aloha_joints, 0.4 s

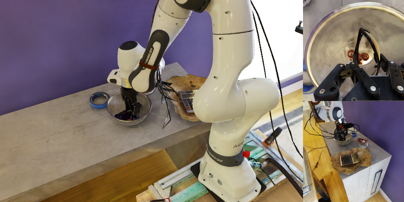R joints -18 27 25 -141 -36 163 -49, 447 112 45, -1 2 -100, -100 2 1, 51. Camera -431 562 1032, 62 -39 -68, -53 -85 0
[-0.312, 0.468, 0.439, -2.454, -0.620, 2.838, -0.853, 0.58]

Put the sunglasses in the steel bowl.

[-0.271, 0.494, 0.401, -2.426, -0.660, 2.836, -0.805, 0.12]
